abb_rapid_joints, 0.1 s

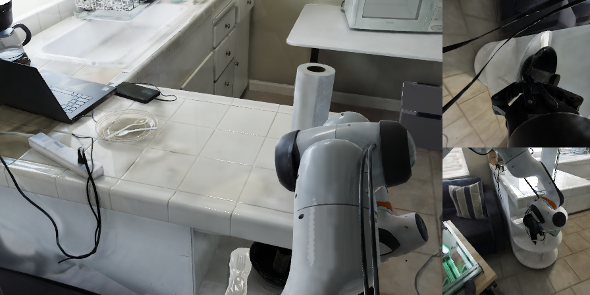R joints -13 58 -20 -102 84 120 -63, 559 -183 48, 37 59 -72, 38 61 70, 10. Camera -293 185 1037, 83 -12 -55, -15 -99 0
MoveAbsJ [-12.9,57.8,-20.3,-102.1,84.2,119.6,-63.4], vmax, fine, tool0;
g_MoveTo 9.7;

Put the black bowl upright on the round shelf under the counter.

MoveAbsJ [-12.9,57.9,-20.4,-101.8,84.0,119.4,-63.1], vmax, fine, tool0;
g_MoveTo 0.3;
